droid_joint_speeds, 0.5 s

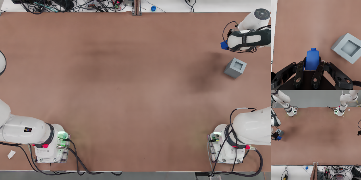R joints -12 15 3 -130 -14 158 88, 588 -88 115, 19 -11 -98, -98 -11 -18, 47. Camera -77 542 1037, 35 0 -94, 0 -100 0

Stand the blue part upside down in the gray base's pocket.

[-0.54, -0.28, 0.33, -0.18, 1.29, -0.25, -0.94, 0.92]
